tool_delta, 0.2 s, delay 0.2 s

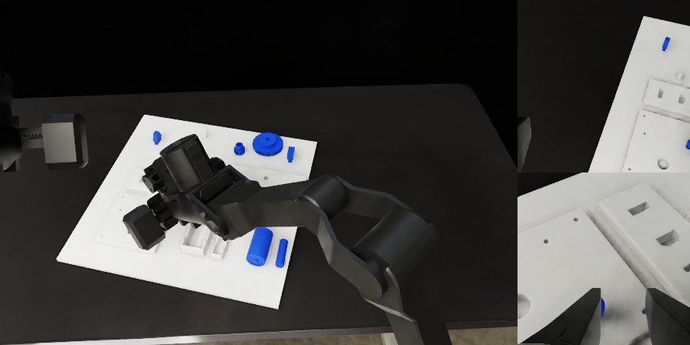R -167 653 544, -56 60 58, 72 -1 70, 20. L -299 429 455, -7 63 77, 100 2 8, 86. Camera 716, -1 73 68, 100 1 0

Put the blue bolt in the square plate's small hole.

R477586445485497512512 L500500500500500500501
